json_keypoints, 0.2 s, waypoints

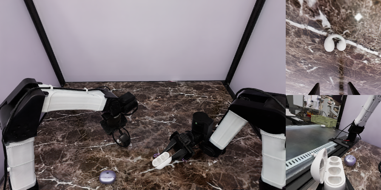R 114 -61 116, -55 83 -1, 81 54 22, 24. L 292 153 54, 32 16 -93, -62 78 -8, 39. Camera -179 13 651, 77 0 -64, 0 -100 -1
{"right": {"points": [180.5, -161.3, 117.3, 96.6, -73.0, 111.3, 132.3, -49.4, 120.9]}, "left": {"points": [253.2, 134.5, 166.1, 273.6, 176.4, 51.6, 310.3, 130.0, 56.6]}}

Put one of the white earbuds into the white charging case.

{"right": {"points": [180.8, -161.1, 118.5, 106.4, -66.6, 114.1, 122.6, -55.7, 118.5]}, "left": {"points": [256.8, 130.5, 160.3, 277.2, 175.9, 47.1, 310.7, 126.5, 49.1]}}
